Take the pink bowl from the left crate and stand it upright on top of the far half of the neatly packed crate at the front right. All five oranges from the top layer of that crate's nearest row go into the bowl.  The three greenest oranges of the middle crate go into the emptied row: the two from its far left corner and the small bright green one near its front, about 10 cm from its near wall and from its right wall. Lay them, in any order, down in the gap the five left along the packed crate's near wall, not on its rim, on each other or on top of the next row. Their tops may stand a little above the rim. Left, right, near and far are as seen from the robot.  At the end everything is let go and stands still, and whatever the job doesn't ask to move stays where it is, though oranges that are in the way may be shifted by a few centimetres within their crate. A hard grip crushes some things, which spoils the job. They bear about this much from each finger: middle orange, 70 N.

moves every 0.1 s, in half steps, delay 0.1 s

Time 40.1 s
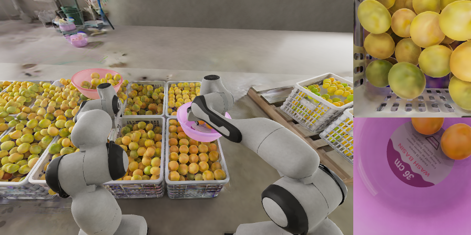C547 R542657390502600495600498510069e588605282 L408684418500600505503505400079e438609301

R472484441497502517500
R470494440497502517500
R470514440498502520500
R471524443498502520500
R473536447499502518500
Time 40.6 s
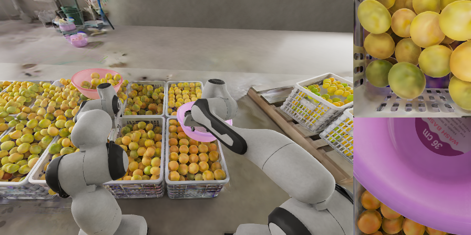C547 R534656373485599491599515507069e586603267 L408684418500600505503505400079e438609301

R474538450497502517500
R473540451499502518500
R474540450499502518500
R476542451499502518500
R474542450497502517500
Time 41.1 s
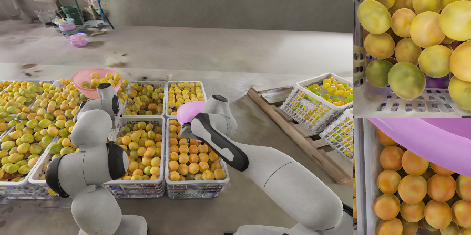C547 R527665361473596489596528505069e586604256 L408684418500600505503505400079e438609301

R476542453497504517500
R476542453497504517500
R475542452499502518500
R475542452499502518500
R486524473500502512500
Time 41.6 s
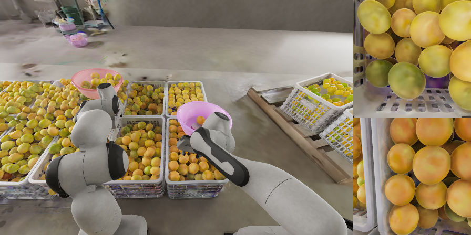C547 R521676349459590487591542502069e587605247 L408684418500600505503505400079e438609301

R488520477499502509500
R486520477498502511500
R483528469498500511500
R492518482500500507500
R493508489
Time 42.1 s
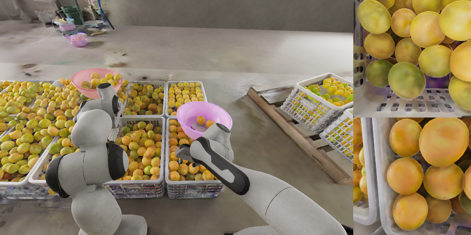C547 R517683341451586486587549500069e588606243 L408684418500600505503505400079e438609301

R492510490500502504500
R491516488499502506500
R493514489
R494510490500500504500
R493506491
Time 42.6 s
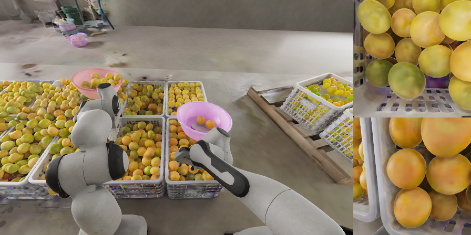C547 R515686339448584485585552499069e589606243 L408684418500600505503505400079e438609301

R492508490501502505500
R495510492
R497506493
hold
hold
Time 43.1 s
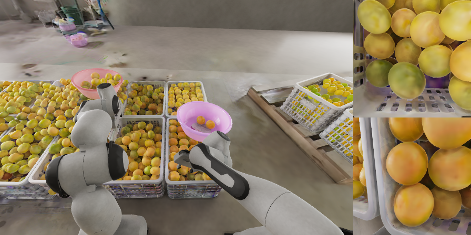C547 R514687337447583485584554498069e589606242 L408684418500600505503505400079e438609302

hold
hold
R485520498 L502520504500506500500
R471540494 L506540506500512500500
R463554492 L508556510502514501500
R468548495 L509556512503514499500
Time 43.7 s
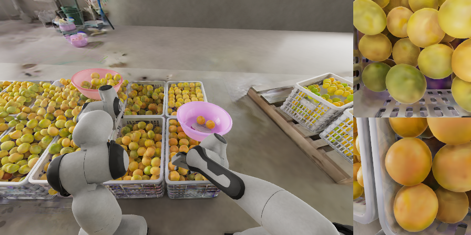C547 R511692336447583485584554498069e589605244 L409690418500600504497504400079e438609303

R476534497 L507548509501510498500
R480530495 L503548507501508498500
R483524497 L502548508500506500500
R488518497 L503546507
R493510500 L501526505
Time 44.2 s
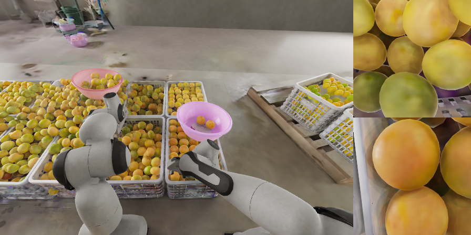C547 R505701335446583486584554498069e587604251 L411704420501600505489505401079e438612308

R493508500 L500520504
R493510500 L499520502
R491510499 L501526503e487504506
R493510500 L501524503e484504507
R493508500 L498516503
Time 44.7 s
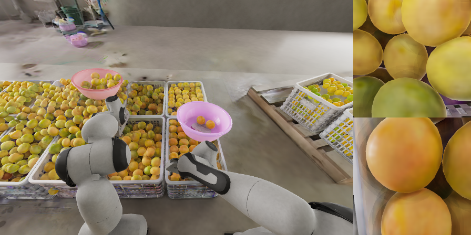C547 R504703334446583486584554498069e586604254 L411709420501600505489505401079e437613310

R492510498 L499514502
R494506499 L502514504
R493508500 L499510502502502501495
R491512499 L499506502502502501495
R491512499 L500504500500500500493
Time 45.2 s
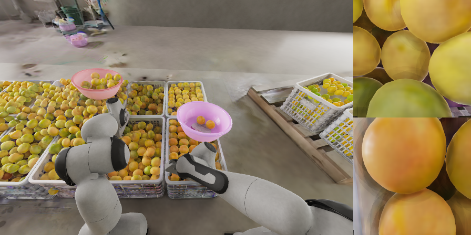C547 R502705334446583486584554498069e585604255 L411712421501600506488506401070e436614311

R493506500 L500502500500500500493
R497500501 L500500500500500500495
R497500501500498500495 L499502502500500500493
R497500501500498500495 L499500502500500500495
R496500502500498500493 L499500502500500500495
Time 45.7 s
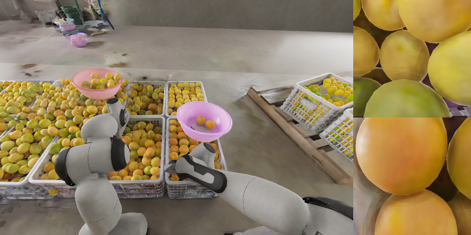C547 R502706334447583486584554499062e585604256 L411712420501600505488506401064e436614311

R497500501500500500493 L499500502500500500506
R497502501500500500495
R495500501499500502493
R495500501499500502495
R495500501500500500495
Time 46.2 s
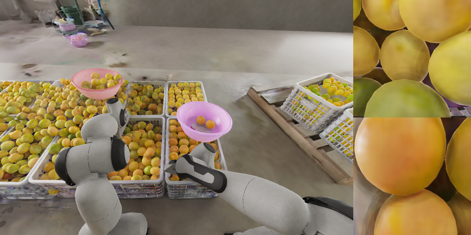C547 R502706334447583485584554498057e585604256 L411712421501600505488505401063e436614311

R493500500500500500506
R493500500
R493500500
R493500500
R493500500
R493500500
R493500500
R493500500
R493500500
R493500500
R493500500
R493500500
R493500500
R495488501 L503470499
R496476502 L504440498500498500500
R496476502 L504444493
R505478503 L517450480496492502500
R505478503 L526458476496486502500
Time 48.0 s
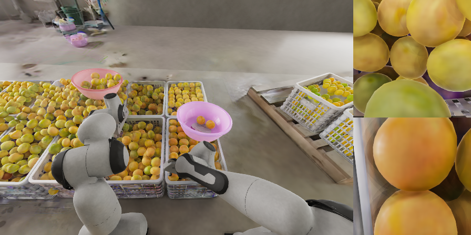C547 R502702334446583485584554498056e586604254 L411702420501600506491506401063e437611306

R506470506 L535438469497484505500
R505478503 L523450474498490503500
R511458521 L530458465497482505500
R516434535502500497500 L547452456497472505500
R519416546 L555446451499476506500
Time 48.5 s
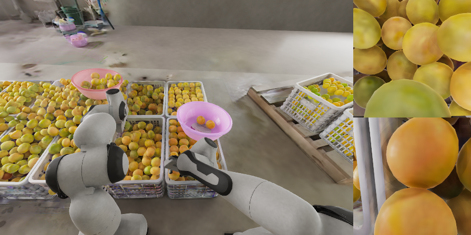C547 R503695336447583486584554499056e587604252 L418691415497600504505504400063e439608299

R518430541501500494500 L542460457499482506500
R516446535500500493500 L523490469497484505500
R511462525 L519498483498490503500
R511458525 L526486476499490502500
R515454530500500496500 L527486467498486503500
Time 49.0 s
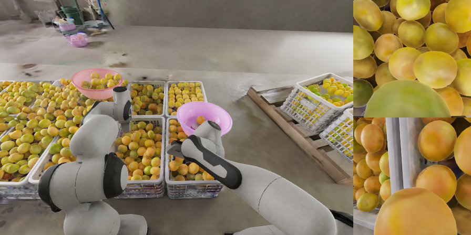C547 R506680345449585487586551499056e587604250 L427683408493600503520504402063e442605290

R519436542501502494500 L534488462498484503500
R511454528 L528490477500490504500
R509464524 L524496475500488504500
R512458530500500496500 L525498470500484504500
R519434542 L537496461500484504500
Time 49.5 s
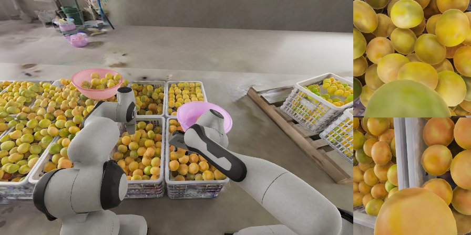C547 R509667354452587489587548499056e587604253 L434681401490599501533504406063e443604283

R514454527500500496500 L526494471500490504500
R512464526 L523500474498490503500
R513460533501502494500 L526502471500484504500
R519438546501502494500 L536500463500482504500
R514458532 L526496471500490504500
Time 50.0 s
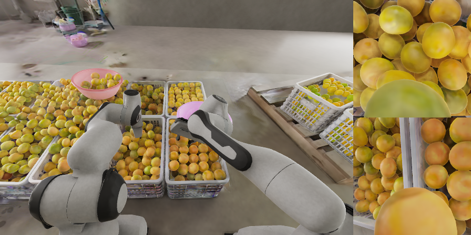C547 R513655362454588491589546498056e587603258 L440681395487599500543506410063e444603279

R513470533500500496500 L526500469500488504500
R517468542501502494500 L535502465501480505500
R518462543 L537500461501484505500
R522470546500500496500 L539496458500482507500
R521480550501500494500 L541500455500476507500
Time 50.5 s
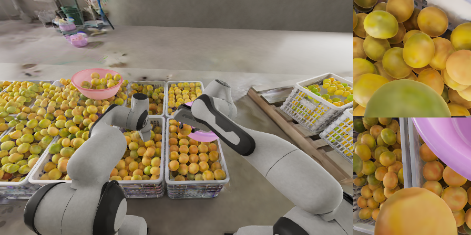C547 R516646372457590492590543498056e587603266 L449680388483599499555508417063e446603272

R525484564502502492500 L555502447501474510500
R527492567501502494500 L556500445504474509500
R527506565502502492500 L548498447502474508500
R524514561502502492500 L550500448502476508500
R525522559502502492500 L554500448502476508500
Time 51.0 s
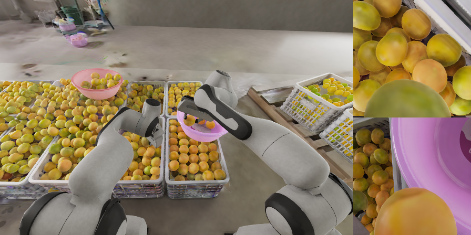C547 R523646389462592495593538497056e588605280 L463680375476597496573515434063e448603263

R524530558501502494500 L552500447504474509500
R524536554502502492500 L551500446504474509500
R520540552504502493500 L551500446504474509500
R521544547504502493500 L552500447505474508500
R520548545503502495500 L550500448505474508500
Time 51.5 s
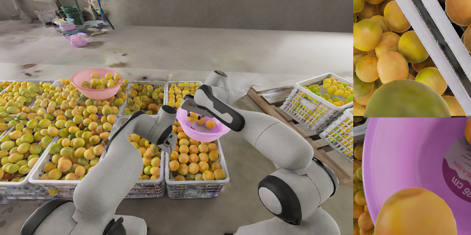C547 R528655401466594497594533496056e588608290 L475680365471595494584523451063e450604258

R518550543501500494500 L550504448504476509500
R517550542503500495500 L551506446504476509500
R517550542503502495500 L552510447506476510500
R519550542504502493500 L550512448506476510500
R518552541502502492500 L549518450506476510500
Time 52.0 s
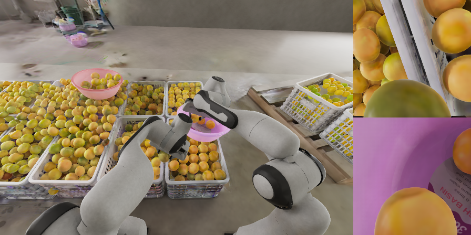C547 R532670413471596500596529496056e589612300 L490682351464593491591533474063e453605254

R515552541503502495500 L546524453507476509500
R509554531 L543532456507478509500
R507554520502500497500 L541538455505480508500
R499544506 L539542458505482508500
R497532501 L535540465505484508500
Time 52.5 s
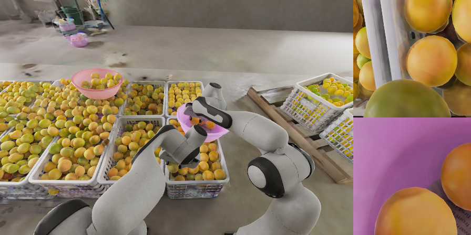C547 R533684419473596501596527496056e589615307 L502690340460591489592540494063e455605254

R502516501 L523528477504490505500
R505506503501500498515 L509526485502494504500
R503502502501500498515 L500528488501494503500
R502502501501500498510 L498534487
R503504502 L501526491502496501500
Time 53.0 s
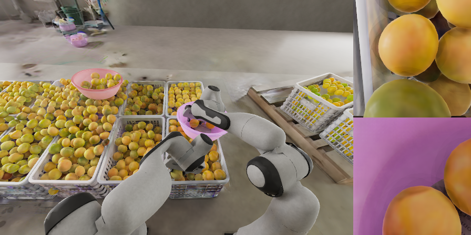C547 R533686419473596501596527496071e589616307 L506698337458590488591542500063e457605257

R504504500 L497518493
R504502500 L495516492
L494516494
L493516496
L493514496
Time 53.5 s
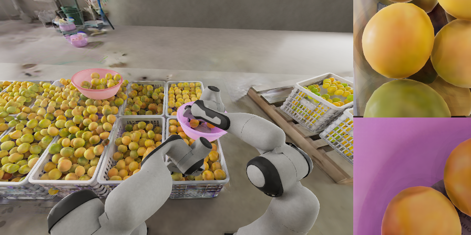C547 R533686419474596501596526496068e589616307 L506702336458590488591542501063e457605258

L493510496499500502514
L495510497499500502510
L495508497501500503507
L497504498
L498504496
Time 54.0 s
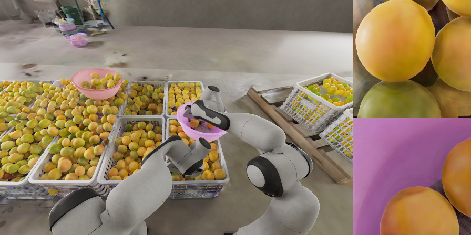C547 R534686419474597502596526496068e588616307 L505703336457590488590543501072e457605259

L499504495
L498504496
L498504496
L498504496
L499504497
L499502497
hold
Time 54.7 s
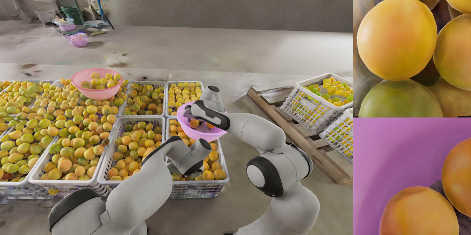C547 R534686419474597502596526496068e589615307 L505703336457590489590543501072e457605259

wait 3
R505472499
R510442494
R510446494
R508448463498492496500 L509472501499500497500
R508448432498486492500 L517442503499500495500
R508434421498486492500 L507434504499500486500
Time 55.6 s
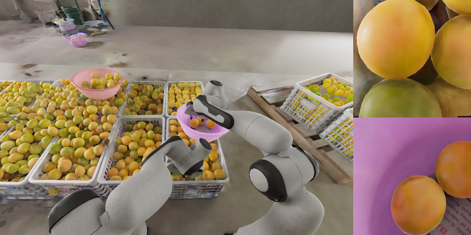C547 R536673412477597499597523501068e589612301 L507699336459591489591541501072e456605256

R507442430498488492500 L489448503498500480500
R506470447497488493500 L478468501496500475500
R507472449499488495500 L477464503497500470500
R508460440500488493500 L476456502498502464500
R507462434497488493500 L460458504496508463495
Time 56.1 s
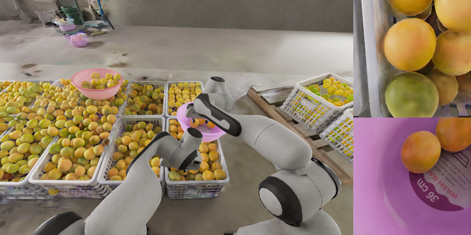C547 R538660395485599497598515511068e588606286 L503688337482598487598518500072e452607246

R506474439497486493500 L453460505495512465495
R506482439497486493500 L445468514496520475493
R505484433498486492500 L439474517500528484493
R505494429496484491500 L436484518500532493493
R506504431494482490500 L433486518500532496495
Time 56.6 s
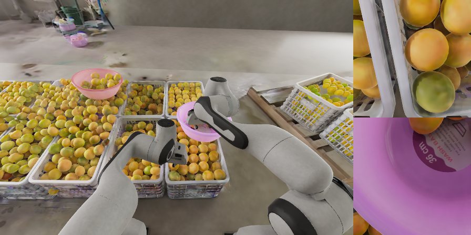C547 R540655378493599492597508524068e588604272 L489682341500599487598497480052e445609238

R508520435494482490500 L433496518500532496500
R508528440496482491500 L432504516500530493500
R507540441495482492500 L434518514500528488505
R504544446495482492500 L435524515502528485500
R504550454495484492500 L438528514503528483500
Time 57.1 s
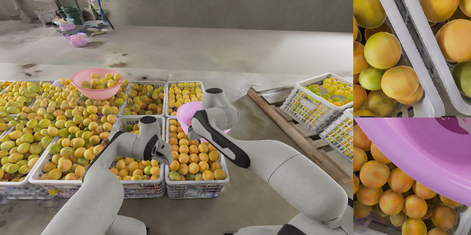C547 R542663362503599486592502539068e588603260 L473685346505599487588489454048e441609238

R505554456496484491500 L439530513503528483500
R504556458495484492500 L441530514503528483500
R503558460495484492500 L440532515505528484500
R501534479498492496500 L464516509502516492500
R501528482498492496500 L471514506501512494500
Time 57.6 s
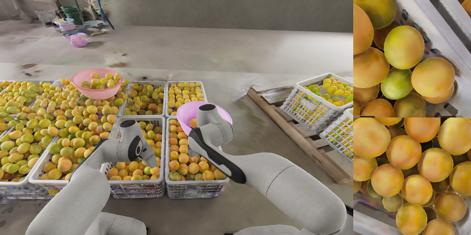C547 R543676352512598483587498550068e588603255 L459693349516598488574480436048e438609240

R502526480497490498500 L475514506502516492500e483496513
R502538473496490495500 L464522509502514489500e481496517
R501524487 L478514506500508496500
R501514491499496497500 L496500502
R501514491 L502494501
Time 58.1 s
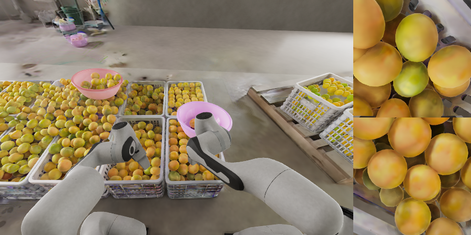C547 R543682348516597481583497555068e588604253 L455697350519597488567478429048e435608243

R501520487498496499500 L496494500
R499516490498496499500 L496496500
R500512493 L496496500
R499512495498496499500 L498496499
R500514493
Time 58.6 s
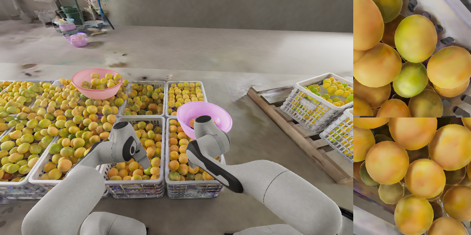C547 R544685345517596480582497557068e588604253 L455697350519597488567478429048e435608243

R499514495500496500500
R499508497
hold
hold
hold
